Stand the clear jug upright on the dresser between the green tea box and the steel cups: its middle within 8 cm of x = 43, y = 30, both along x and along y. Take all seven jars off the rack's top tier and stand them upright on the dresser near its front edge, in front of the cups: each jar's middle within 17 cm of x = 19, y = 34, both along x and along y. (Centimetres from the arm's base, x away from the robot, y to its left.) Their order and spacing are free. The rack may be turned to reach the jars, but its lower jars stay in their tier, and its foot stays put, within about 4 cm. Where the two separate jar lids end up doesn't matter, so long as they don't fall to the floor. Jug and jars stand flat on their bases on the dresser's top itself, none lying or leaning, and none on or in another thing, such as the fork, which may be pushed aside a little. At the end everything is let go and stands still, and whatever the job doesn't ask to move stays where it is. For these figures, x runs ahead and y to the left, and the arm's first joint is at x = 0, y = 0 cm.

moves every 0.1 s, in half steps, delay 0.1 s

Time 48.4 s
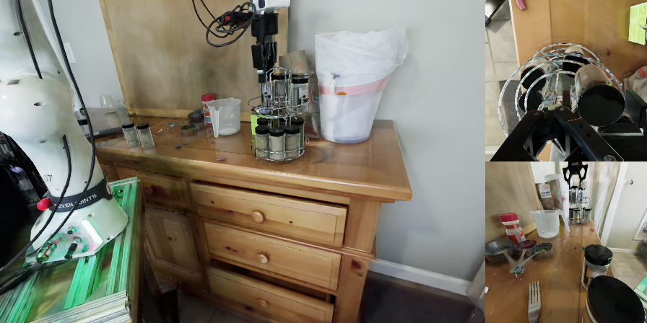C527 R516533443500600500544500590058e415442384

R498496498
R498496498
hold
hold
hold
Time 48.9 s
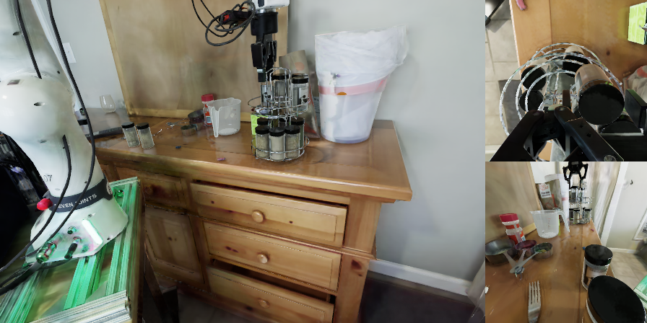C527 R516533443500600500544500590058e415441384

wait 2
R500500500500500500460
R500500500500500500460
R500500500500500500460
R500500500500500500460
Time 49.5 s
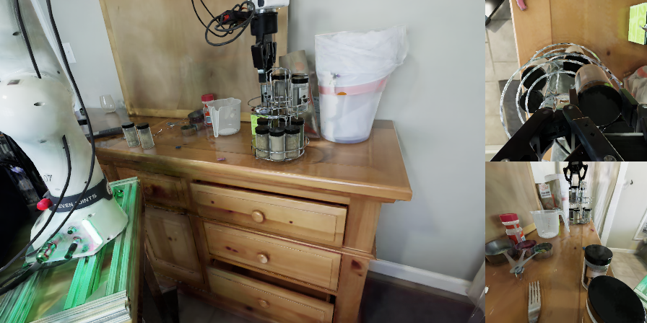C527 R516533443500600500544500590044e415441384

R500500500500500500460
R500500500500500500460
R500500500500500500460
hold
